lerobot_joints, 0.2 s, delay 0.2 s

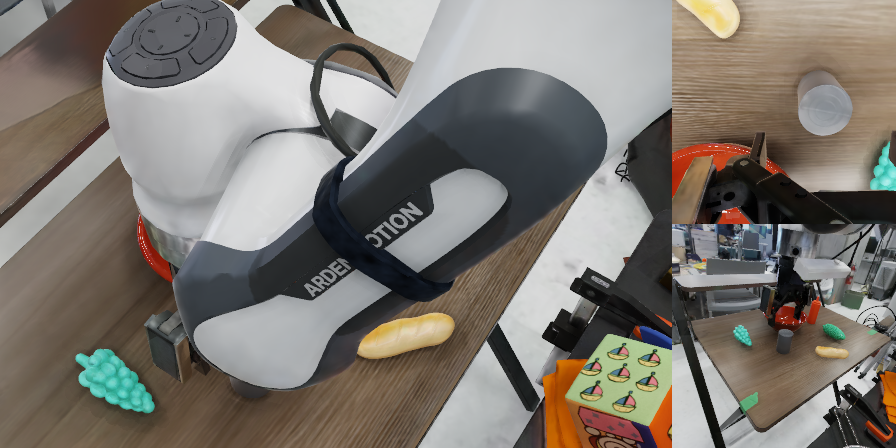R joints 11 31 3 -118 -6 150 16, 578 144 86, 3 -1 -100, -5 100 -1, 88. Camera 308 346 724, 35 -44 -83, -79 -62 0
{"j1.pos": 11.3, "j2.pos": 30.7, "j3.pos": 2.6, "j4.pos": -117.8, "j5.pos": -6.4, "j6.pos": 149.7, "j7.pos": 15.8, "grip.pos": 100}

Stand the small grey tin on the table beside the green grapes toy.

{"j1.pos": 10.3, "j2.pos": 24.4, "j3.pos": 3.9, "j4.pos": -120.3, "j5.pos": -4.7, "j6.pos": 144.3, "j7.pos": 14.2, "grip.pos": 100}
